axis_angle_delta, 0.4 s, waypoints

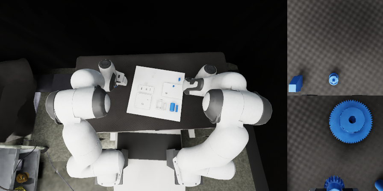R 483 -338 62, -1 0 -100, -19 -98 0, 14. L 518 247 64, -1 -1 -100, -18 -98 1, 32. Camera 48 29 1173, 32 0 -95, 0 -100 0

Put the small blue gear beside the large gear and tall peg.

right position: 0.5 -0.4 -2.6; rotation: 0.46 -0.68 0.57 1.2; gripper: 0.0
left position: 0.0 0.0 0.0; rotation: 0.62 0.70 -0.34 0.1; gripper: 3.2
